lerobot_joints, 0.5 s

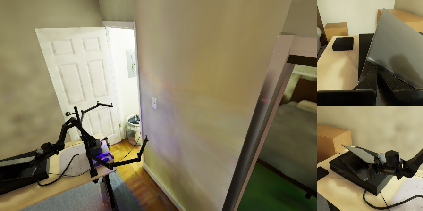R joints 23 110 48 46 21 6, 484 134 115, 97 1 -26, 1 -100 0, 0. Camera -85 1446 1167, -37 -80 -47, -91 42 0
{"j1.pos": 22.6, "j2.pos": 110.2, "j3.pos": 48.1, "j4.pos": 46.0, "j5.pos": 21.0, "j6.pos": 5.9, "grip.pos": 0}

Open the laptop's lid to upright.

{"j1.pos": 21.3, "j2.pos": 104.6, "j3.pos": 48.0, "j4.pos": 41.2, "j5.pos": 21.5, "j6.pos": 5.8, "grip.pos": 0}
